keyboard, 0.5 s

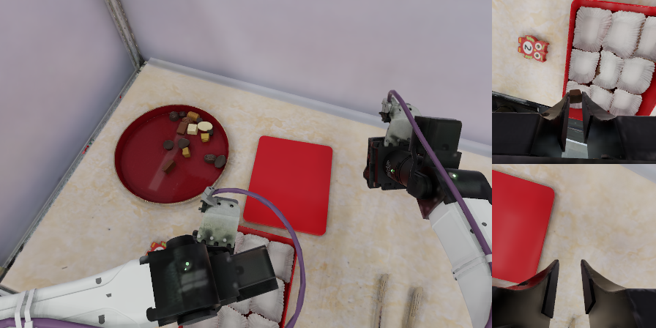R 277 614 301, -5 76 65, 100 0 8, 32. L -73 600 89, -6 89 44, 98 13 -13, 17. Camera 750, 0 89 46, 100 0 0

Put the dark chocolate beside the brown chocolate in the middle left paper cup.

L> f63 w3 e1 j1 x17
